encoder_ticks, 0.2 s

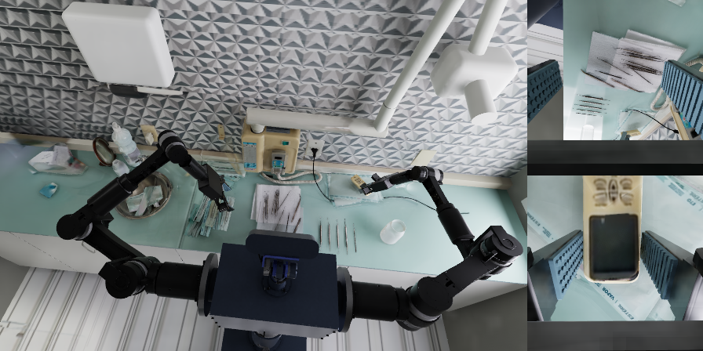R joints -9 33 -65 103 60 -34, 614 -425 78, 34 26 -90, 61 -79 0, 48. L joints -26 28 -107 62 -88 24, 357 195 294, 12 -36 -93, 96 28 1, 83. Camera -196 30 1298, 56 4 -83, 10 -100 2
1946,2422,1308,3218,2726,1656,48,1752,2367,829,2754,1052,2321,83

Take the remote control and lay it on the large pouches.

1943,2423,1308,3217,2724,1652,37,1755,2368,828,2754,1055,2322,84
